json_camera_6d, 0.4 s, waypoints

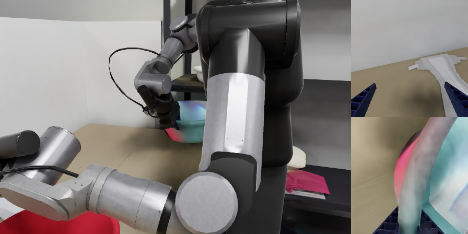R 11 40 1196, 26 56 79, 31 -82 48, 21. L -441 125 588, -84 12 53, 49 -24 84, 103. Camera 520, 0 -96 -29
{"right": {"position": [0.011, 0.040, 1.196], "rotation": [-0.912, -0.121, 0.392, 0.315, -0.819, 0.479], "gripper": 0.021}, "left": {"position": [-0.441, 0.125, 0.588], "rotation": [-0.222, -0.965, -0.141, 0.492, -0.236, 0.838], "gripper": 0.103}}

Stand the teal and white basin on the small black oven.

{"right": {"position": [0.082, 0.002, 1.327], "rotation": [-0.880, -0.136, 0.454, 0.363, -0.810, 0.461], "gripper": 0.000}, "left": {"position": [-0.441, 0.125, 0.588], "rotation": [-0.222, -0.965, -0.141, 0.492, -0.236, 0.838], "gripper": 0.103}}
